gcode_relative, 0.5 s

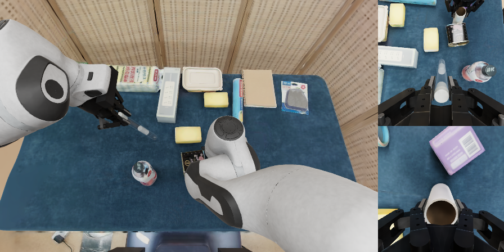R 409 -118 82, 0 -1 -100, -100 -2 0, 43. L 481 165 303, 0 -38 -93, -100 -2 0, 20. Camera 222 -18 850, 39 -1 -92, 1 -100 2

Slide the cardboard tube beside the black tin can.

T1 G91 G1 X9.7 Y43.5 Z-0.1 A0.0 B0.0 C0.0 S3.1
T2 G91 G1 X0.0 Y0.0 Z0.0 A0.0 B0.0 C0.0 S0.1
